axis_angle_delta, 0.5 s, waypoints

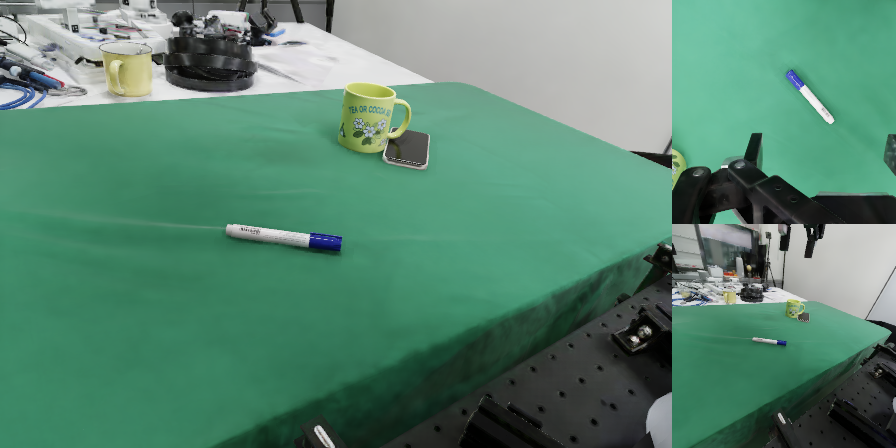R 374 98 287, 1 0 -100, -20 98 0, 84. Camera 38 359 315, 67 -52 -53, -55 -83 12

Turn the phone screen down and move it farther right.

position: 8.3 -13.7 -9.2; rotation: -0.13 -0.25 -0.96 34.6
